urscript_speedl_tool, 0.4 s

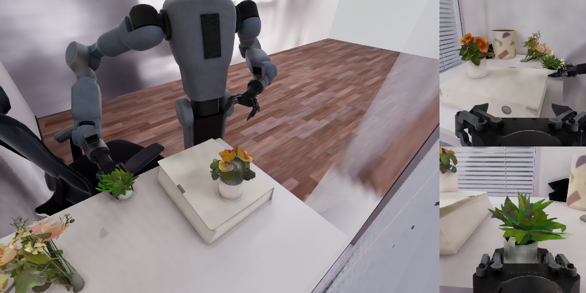R -320 576 468, 65 28 -71, -73 0 -68, 50. L 61 449 746, -50 32 -80, -85 0 53, 103. Camera 592, 0 63 78, 100 0 0

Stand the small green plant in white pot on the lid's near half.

speedl(in_tool([0.047, -0.017, -0.010, 0.00, 0.00, 0.00]), a=5) # right
rq_move(236) # right
speedl(in_tool([0.000, 0.000, 0.000, 0.00, 0.00, 0.00]), a=5) # left
rq_move(1) # left
